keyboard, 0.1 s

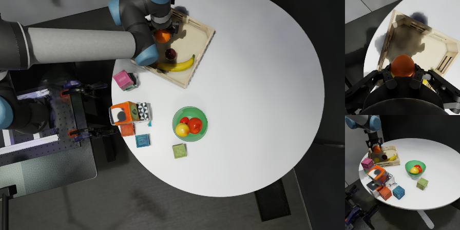R -39 885 423, 1 100 0, 100 0 -9, 64. Camera 990, 0 100 8, 100 0 0

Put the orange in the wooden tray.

> f6 x40
